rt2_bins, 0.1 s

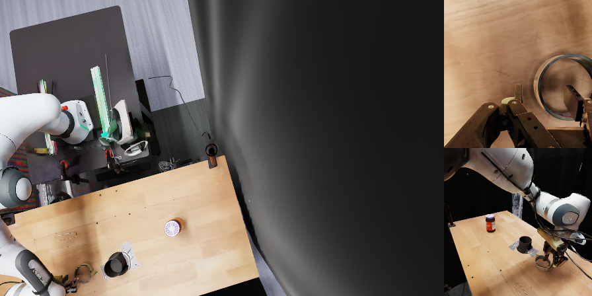R 670 -78 44, -24 5 -97, 17 99 0, 51. Camera 452 654 1256, -18 4 -98, 21 98 0

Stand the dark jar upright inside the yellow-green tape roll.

0 125 139 146 127 126 130 0
